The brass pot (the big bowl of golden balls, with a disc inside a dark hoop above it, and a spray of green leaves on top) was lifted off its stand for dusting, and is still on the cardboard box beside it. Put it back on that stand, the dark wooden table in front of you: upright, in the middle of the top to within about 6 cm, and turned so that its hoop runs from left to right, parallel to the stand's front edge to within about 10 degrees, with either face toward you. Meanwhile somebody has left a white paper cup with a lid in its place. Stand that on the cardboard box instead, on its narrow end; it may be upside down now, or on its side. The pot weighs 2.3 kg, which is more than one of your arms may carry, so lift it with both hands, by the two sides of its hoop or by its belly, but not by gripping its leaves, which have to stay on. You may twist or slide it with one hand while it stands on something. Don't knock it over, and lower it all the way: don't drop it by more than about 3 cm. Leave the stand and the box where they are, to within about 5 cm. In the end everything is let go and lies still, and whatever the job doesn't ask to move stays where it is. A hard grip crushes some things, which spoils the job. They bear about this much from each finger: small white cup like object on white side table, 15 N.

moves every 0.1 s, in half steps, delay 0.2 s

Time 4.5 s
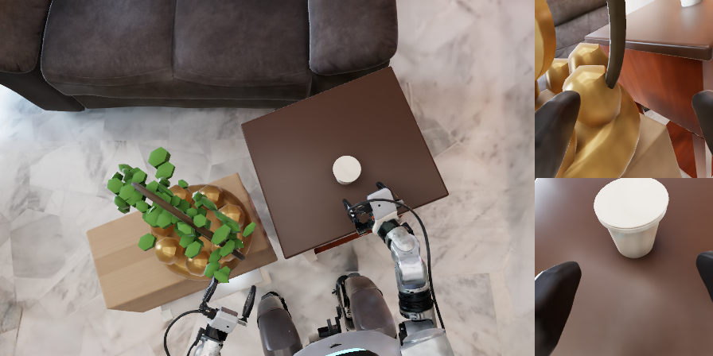C575 R531763309462547580591503541078e555749230 L458773261535510593588531464078e461744190

R496490511 L493482510504504499500
R496490511 L493484508503504499500
R497490510 L493484508
R497492510 L493484508503504499500
R498492508 L493484508
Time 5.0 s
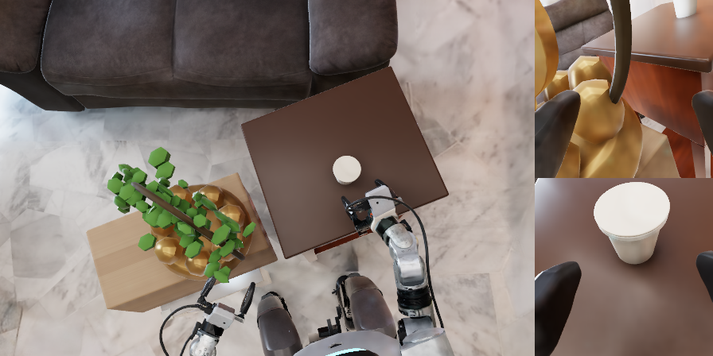C575 R530762310462546580591502541078e554749232 L458770263540508592586530460078e459744192

R498492508 L491484510503504499500
R498492508 L491486508
R498492508 L491484508503504499500
R498492508 L492490506
R498492508 L492488506
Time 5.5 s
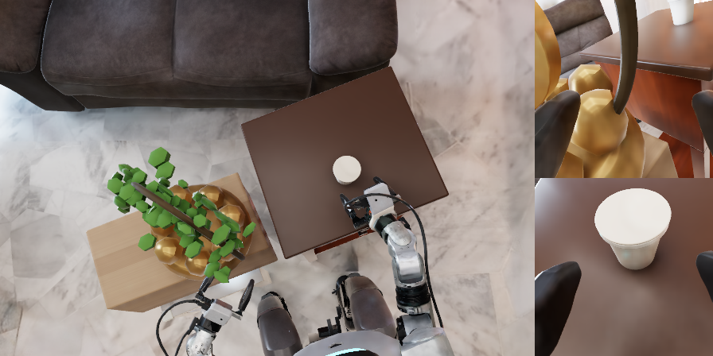C575 R529762312462546580591502541078e554749233 L458769265543506590585529457078e458744193

R498492508504500499500 L492488506502500501500
R497492510 L491486508502502501500
R497488510 L493484510
R495488511 L493484510503504499500
R498490508 L494486506
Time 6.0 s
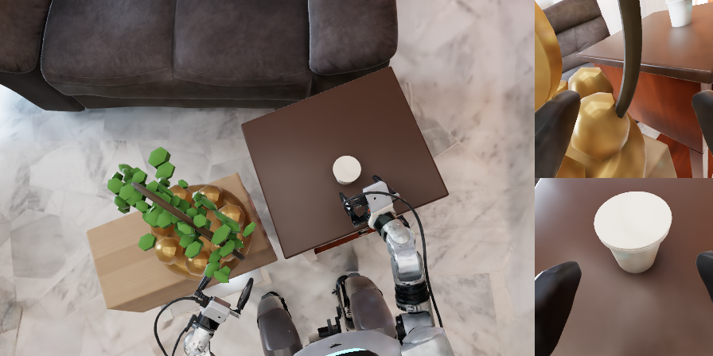C575 R529762313462546581591502541078e554749234 L458768266545506589585529455078e457743194

R498492506 L492488504
R499494504 L491494501
R499492504 L491492501
R499492504 L491492501
R499492504 L493494502
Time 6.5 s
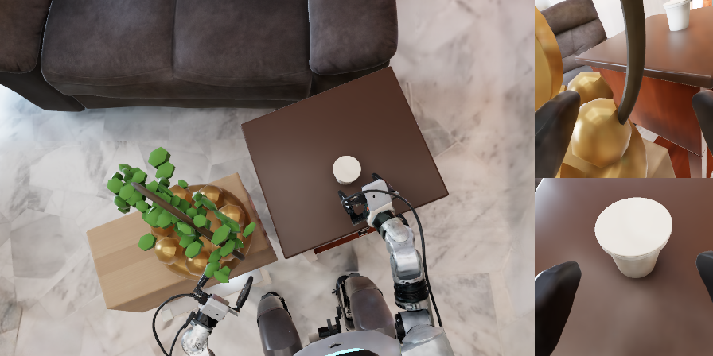C575 R528761313462545581591502541078e553748235 L458767267547506588584528453078e456743195

R499494502 L496494501
R499494502 L496496501
R500496500
hold
hold
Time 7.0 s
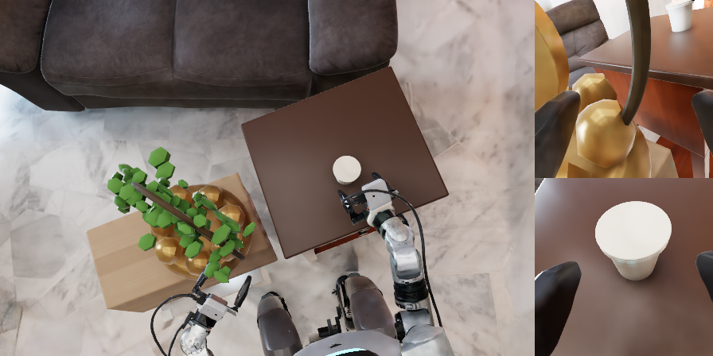C575 R528760314462545581591501541078e553748235 L457766267547505588584529454078e456743195

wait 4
R498516508504498501500
R493532515507498504500
R488546526511500505500
R485548529513500506500
R489534522511500504500
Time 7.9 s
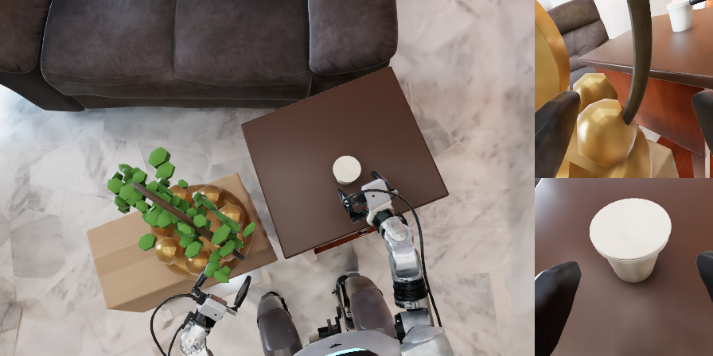C575 R528764315462542582591501541078e553749235 L457766267546505588584529454078e456743195

R488522524508500502500
R487516527506500502500
R487516527
R491516522
R494510519
